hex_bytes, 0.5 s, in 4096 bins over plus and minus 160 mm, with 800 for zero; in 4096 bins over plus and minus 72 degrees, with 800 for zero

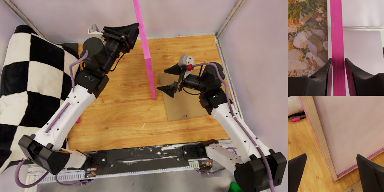R 79 584 273, -94 12 33, 34 8 94, 86. L -35 418 396, 43 -4 90, -10 -99 0, 21. Camera 844, -1 95 32, 100 1 0

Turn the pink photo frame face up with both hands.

7FA7FE80780080080007F5FD7FE95086C7FA89AFFF
